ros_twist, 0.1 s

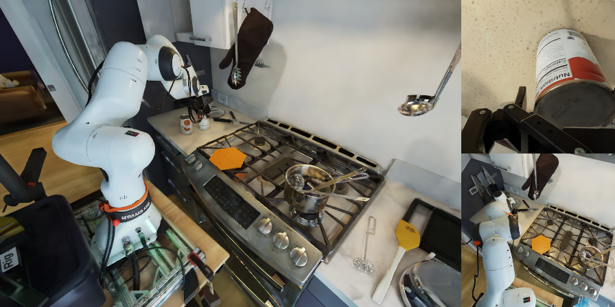R 664 437 89, 29 5 -95, -19 98 -1, 89. Camera -70 -517 630, 59 56 -59, 68 -73 -1

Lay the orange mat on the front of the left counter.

twist: {linear: {x: -0.048, y: -0.065, z: 0.160}, angular: {x: -0.18, y: -0.02, z: -0.01}}
gripper: {position: 0.089}
